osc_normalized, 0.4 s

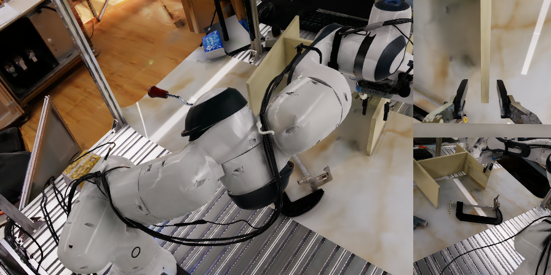R 673 -281 161, -2 -1 -100, 13 -99 1, 43. Camera -80 -531 992, 40 54 -74, 63 -75 -20

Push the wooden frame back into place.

[-0.007, 0.079, 0.002, -0.003, -0.008, -0.043, -0.08]
